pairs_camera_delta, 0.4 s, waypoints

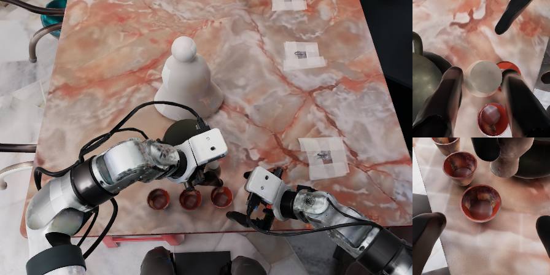R 69 118 660, -70 -4 71, 43 -82 37, 75. L 13 64 645, 55 17 82, 34 85 -41, 35. Camera 1059, 0 -41 -91

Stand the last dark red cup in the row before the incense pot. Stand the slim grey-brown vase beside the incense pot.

R: position x=+86 y=-27 z=-18 rotation rx=+3.8 ry=-1.2 rz=+14.6 grip=+1 | L: position x=+66 y=-30 z=+38 rotation rx=+0.1 ry=-6.3 rz=-12.6 grip=-18
